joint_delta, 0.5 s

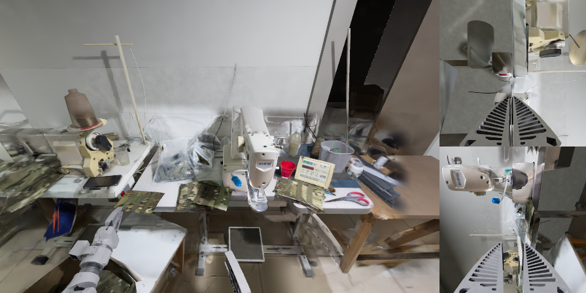R joints -108 -12 -25 -117 78 10 29, 310 2 116, 94 35 0, 0 0 -100, 39. L joints 58 25 -4 -55 -113 13 -38, 583 483 3, 100 10 0, 0 -1 100, 3. Base. Camera 42 23 646, 86 1 -50, 1 -100 -1

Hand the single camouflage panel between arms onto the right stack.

R500500500500500500500501 L542501481413490489546497 B500500500
